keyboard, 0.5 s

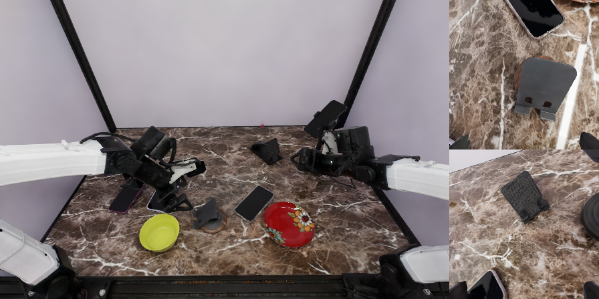R 257 490 512, -35 58 73, 92 37 15, 95. L -123 512 398, 52 84 15, 31 -2 -95, 92. Camera 635, -1 65 76, 100 2 0

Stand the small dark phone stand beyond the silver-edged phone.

L> d14 f12 s2 i1 e3 l1
